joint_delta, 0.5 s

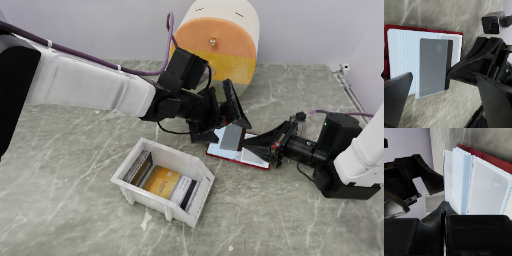R joints -2 122 29 72 -53 70, 351 -162 43, 60 78 -20, -7 -20 -98, 0. L joints -41 125 83 3 19 -51, 368 -121 63, 34 -73 -59, -14 -66 74, 91. Camera -14 -20 501, 66 -1 -75, 1 -100 3

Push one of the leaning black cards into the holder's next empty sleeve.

R507520499535515520499 L496501502496496500501
